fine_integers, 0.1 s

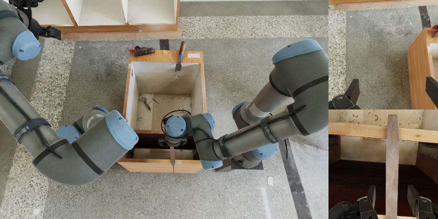R 29 -37 44, 0 0 -100, 8 -100 0, 47. L 377 495 423, 47 -1 -88, 1 -100 2, 88. Camera -214 10 1065, 40 0 -92, 2 -100 1
2943,-3712,4372,31386,1222,-60,4691,37699,49486,42308,30351,177,7512,8760

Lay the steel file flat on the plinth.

2940,-3819,1574,31307,1110,-58,4616,37699,49487,42311,30352,177,7513,8760
